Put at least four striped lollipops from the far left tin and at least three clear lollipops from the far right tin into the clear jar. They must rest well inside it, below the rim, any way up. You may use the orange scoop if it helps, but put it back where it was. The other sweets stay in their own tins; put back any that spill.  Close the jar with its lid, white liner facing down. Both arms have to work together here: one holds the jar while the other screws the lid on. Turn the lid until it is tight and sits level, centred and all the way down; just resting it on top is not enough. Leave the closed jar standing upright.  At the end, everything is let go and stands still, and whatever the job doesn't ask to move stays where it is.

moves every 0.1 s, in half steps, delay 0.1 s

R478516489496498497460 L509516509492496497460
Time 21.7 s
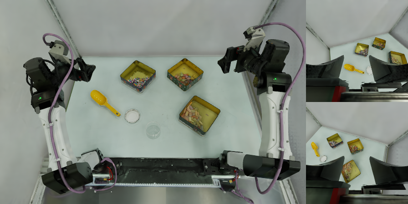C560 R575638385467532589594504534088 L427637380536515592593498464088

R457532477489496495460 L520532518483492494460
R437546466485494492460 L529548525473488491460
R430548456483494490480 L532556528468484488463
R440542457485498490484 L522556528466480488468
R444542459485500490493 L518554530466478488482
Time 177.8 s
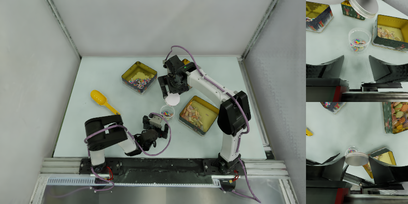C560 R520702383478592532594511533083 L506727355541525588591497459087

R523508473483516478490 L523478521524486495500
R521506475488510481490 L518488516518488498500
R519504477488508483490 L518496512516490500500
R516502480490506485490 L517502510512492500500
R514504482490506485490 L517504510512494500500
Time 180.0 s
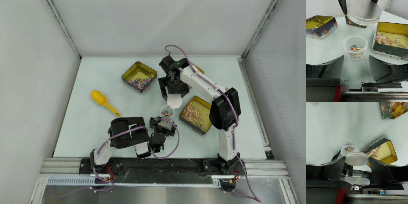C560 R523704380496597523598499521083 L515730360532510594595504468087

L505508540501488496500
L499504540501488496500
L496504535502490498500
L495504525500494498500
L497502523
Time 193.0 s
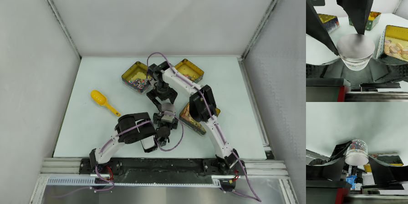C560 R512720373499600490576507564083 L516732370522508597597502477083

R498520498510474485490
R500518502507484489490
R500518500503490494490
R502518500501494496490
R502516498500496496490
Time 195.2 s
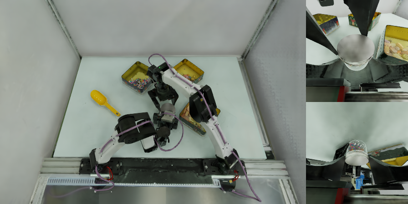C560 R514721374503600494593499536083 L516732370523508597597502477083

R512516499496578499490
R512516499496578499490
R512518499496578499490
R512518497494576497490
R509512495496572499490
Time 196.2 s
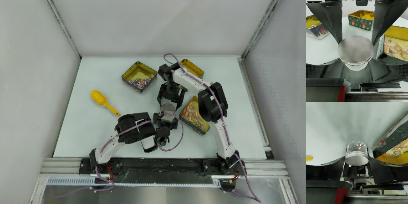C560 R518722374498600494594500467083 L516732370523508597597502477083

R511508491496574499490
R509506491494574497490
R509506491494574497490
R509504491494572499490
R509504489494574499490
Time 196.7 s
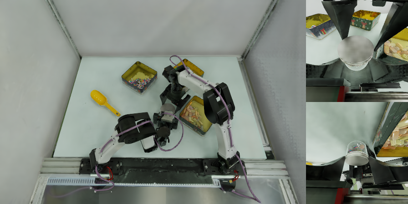C560 R519722373496600495577500436083 L516732370523508597597502477083

R509502489494574499490
R505500489494576499490
R505498489494576499490
R503498492496558500490
R501500494496542500490
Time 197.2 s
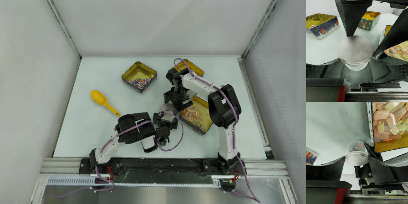C560 R521722372495600497550499413083 L516732370523508597597501477083

R500498496496528500490
R500498496496520499490
R500498496496518499490
R501498496496516499490
R500498496496516499490
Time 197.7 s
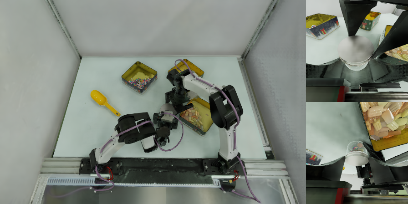C560 R521722371495600497542499409083 L516732370523508597597501477083

R500498496496516499490
R500496498498508500514
R500492500500500500505
R510482503
R519472508
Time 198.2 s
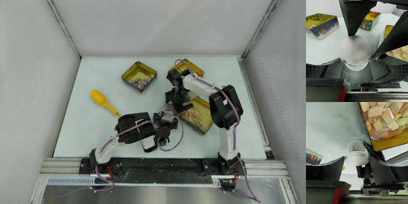C560 R521722372495600497542499409086 L516732370523508597597501477083

R523464509
R524454511
R518454514500488500500
R508456517502472500500
R500464516502458500500
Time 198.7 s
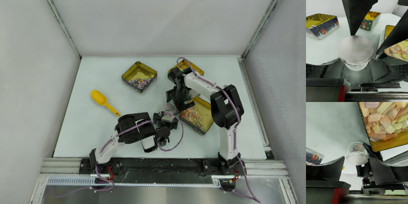C560 R523720373495600497546500411086 L516732370523508597597501477083

R499480510498452496500
R501492506495448495500
R500492502493446495500
R500486504496446497500
R498482502498446496500
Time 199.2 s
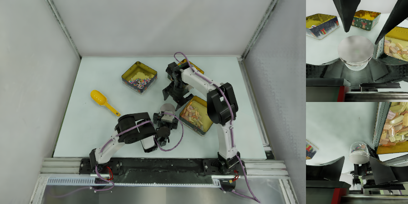C560 R521718377496600498569501428086 L516732370523508597597501477083

R496482500498444496500
R492484497498444496500
R489486495498444496500
R489486493498444496500
R491484493498444496500
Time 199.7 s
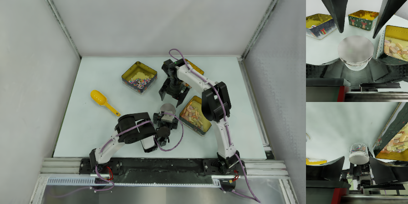C560 R519718380497600498589502454086 L516732370523508597597501477083

R491484493498444496500
R491484493498444496500
R491486491498444496500
R489486491498444496500
R491486489498444496500
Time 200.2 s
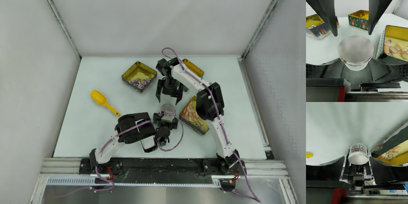C560 R516718380499600498599501486086 L516732370523508597597501477083

R491484489498444496500
R490484487498444496500
R490484487498444498500
R490484487498444498500
R492494485498446498500
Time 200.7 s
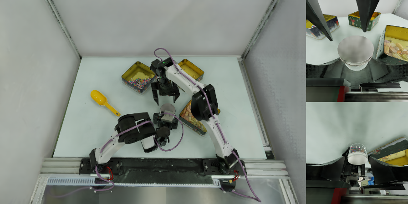C560 R513718379500600499597500523086 L516732370523508597597501477083

R490502487500446498500
R495514489500460498500
R497522492498476498500
R501522494498488498500
R503514496
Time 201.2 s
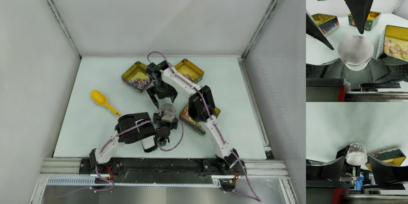C560 R512720377502600498590499544086 L516732370523508597597501477083

R503510494
R501502492
R499484492503502506500
R499472492505502507500
R502468486505502507500
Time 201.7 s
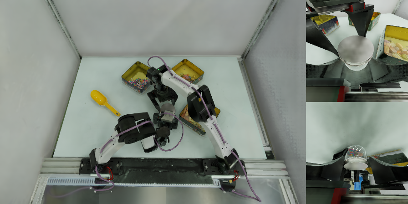C560 R513726376504600496589498546086 L516732370523508597597501477083

R502464484505502507500
R500464486503502506500
R500464486
R500466486
R500466486
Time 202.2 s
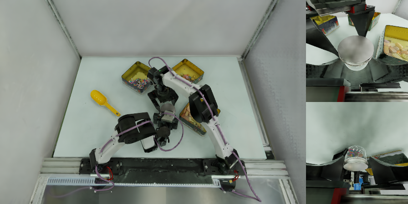C560 R513726376502600499589499546086 L516732370523508597597501477083

R500466486
R500466488
R501472490
R499482494
R500496498
hold
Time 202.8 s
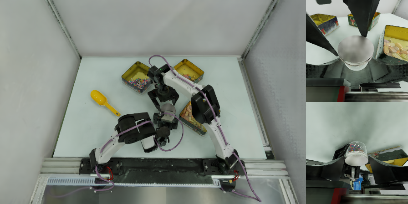C560 R514721374501600499589500546087 L516732370523508597597502477083

R498504502
R497504504
R497504504
R497504506
R497504506
R497504506
R497504506
R497506504
R499506504
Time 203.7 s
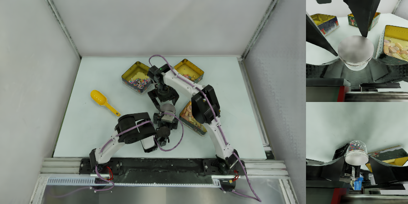C560 R513721374501600499589500546087 L516732370523508597597502477083

R500508502
R500508502
R500508502
R500508500
R500508500
R500504500
hold
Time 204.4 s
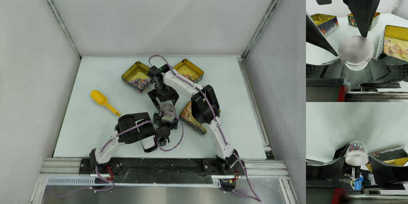C560 R513721374501600498589500546087 L516732370523508597597502477083

hold
hold
hold
R500498500502500500479
R500498500502500500479
R500498500500500500482
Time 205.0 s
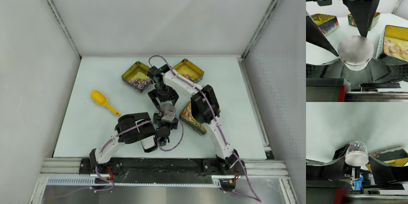C560 R513722374501600498589500546084 L516732370523508597597502477083

R502498500500500500482
R502498500500500500482
R504502501500516500490
R506504501500532500490
R510504501500546500490
R510506501500554500490
R510506499500560502490
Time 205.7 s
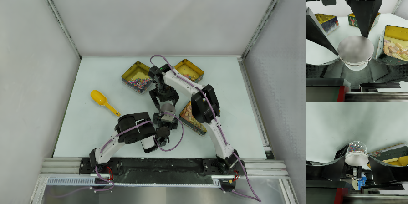C560 R514722374501600498595499532084 L516732370523508597597501477083

R512506499502562500490
R512506499502562500490
R512506497502562500490
R512506497500562500490
R513506494500564498490
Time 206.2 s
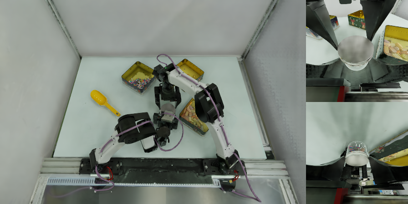C560 R516722374500600498600500503084 L516732370523508597597501477083

R513506494500564498490
R513506492500566498490
R513506492500568498490
R513506490500570498490
R513506490500570498490
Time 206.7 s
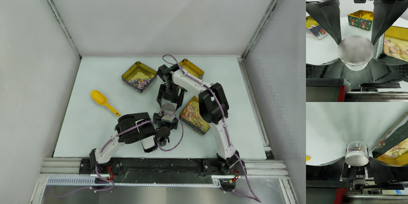C560 R518722374500600499595500469084 L516732370523508597597501477083

R513506488498572498490
R510506487496576499490
R500500500500500500490
R500500500500500500490
R498500500500494500490
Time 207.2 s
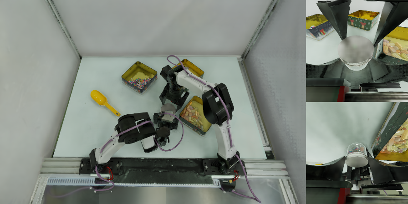C560 R520722375501600501587500450081 L516732370524508597597502476083

hold
R502500500500502500490
R504500500500508500490
R504500498500514500490
R505500495500518500490
R505500493500524500490
R507500491498528500490
R507500491498530500490
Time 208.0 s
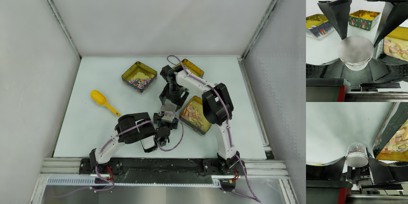C560 R520722375501600501586499449081 L516732370523508597597502477083

R507500489498534500490
R507500489498536500490
R507500489498538500490
R507500489498540500490
R500500500500500500490
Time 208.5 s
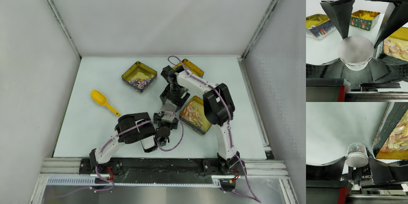C560 R520722375502600502581499442081 L516732370524508597597502476083

R500500500500500500490
R498500500500494500487
R498500500500496502487
R498500500500496502509
R498500502500496502508
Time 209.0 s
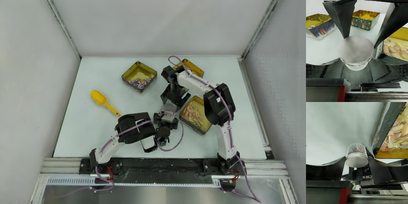C560 R521722375503600502580499440079 L516732370523508597597502476083

R503478508500496502508
R508458513
R516428514
R529412506
R537420491494498497500
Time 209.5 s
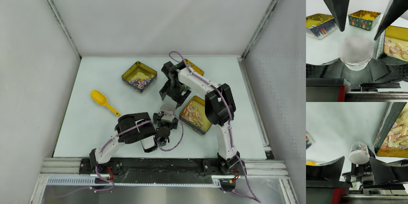C560 R520713379499600506581505441086 L516732370522508597597501477083

R542430479491498493500
R533454474489498493500
R523468477491498495500
R516480482496498497500
R512486486
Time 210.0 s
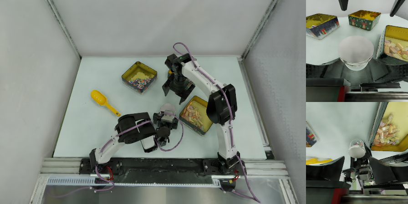C560 R523706379500600503581502441086 L516732370522508597597501477083

R511488489
R511488491
R509488491
R507488493
R505488495
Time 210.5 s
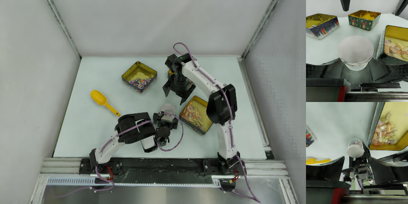C560 R524706377502600502581500441086 L516732370522508597597501477083

R504490498
R504496500
hold
R502508500
R500508500
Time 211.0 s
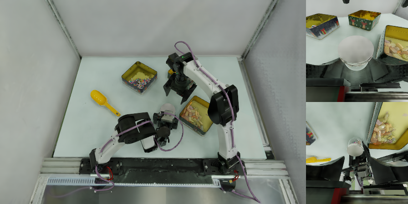C560 R525704377501600503581501441086 L516732370522508597597501477083

R500508500
R500508500
R500508500
R500508500
R500506500
R498504500
R498504502
R498504502
R500504502
R498504502
R498504502
L500500500500500500514
L500502498500500500506
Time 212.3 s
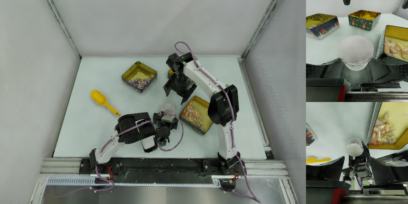C560 R525704377501600502581501441086 L516732370522508597597501477083

L502498484500504502505
L504490467500508500500
L500486452500512500500
L497480446500514500500
L496476450500512500500
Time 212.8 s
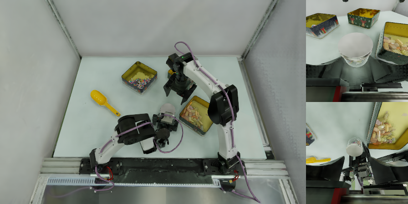C560 R525704377501600502581500441086 L515733366525509596597504475087

L498476466500510498500
L499474474501506496500
L499474478501506494500
L501474478501506494500
L501472478501506494500
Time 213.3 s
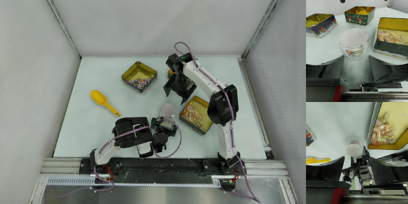C560 R525704377502600502581500441086 L514732360530512595595508469087

L501472480501506492500
L499472478501506492500
L499476480501506494500
L502476486501504492500
L505476493503502492500
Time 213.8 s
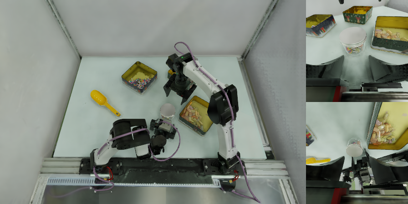C560 R525704377502600502581500441086 L513731357533512594594508466087

L505478495503500492500
L503478496503500492500
L504478498501500490500
L504478498501500490500
L502482500501500492500
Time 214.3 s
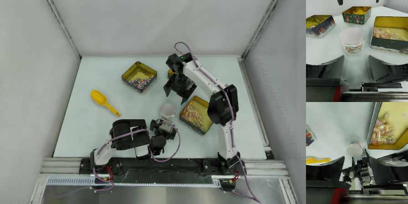C560 R525704377502600502581500441086 L514730356534512593593508465087

L502490500501500494500
hold
hold
hold
L498506500
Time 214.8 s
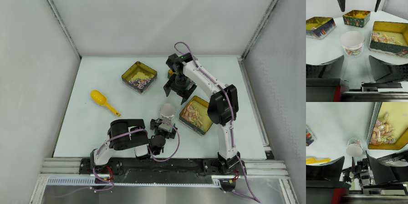C560 R525704377502600502581500441086 L514728356535510593593505465087

L498506500
L498506500
L498508500
L498508500
L498508500
L498506500
L498504500
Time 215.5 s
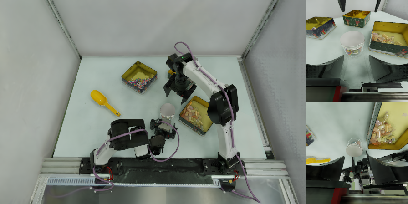C560 R525704377502600502581500441086 L514728356535510593593505465087

hold
hold
hold
hold
hold
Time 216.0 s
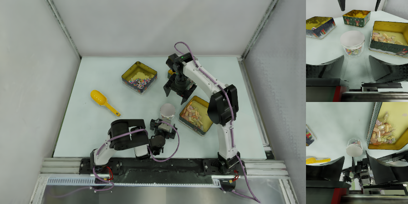C560 R525704377501600502581500441086 L514728356535510593593505465087

hold
hold
hold
hold
hold
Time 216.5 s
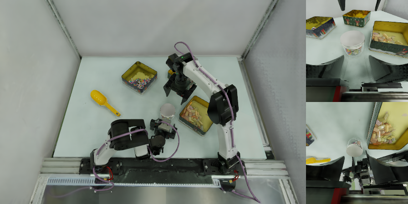C560 R525704377501600502581500441086 L514728356535510593593505465087

hold
hold
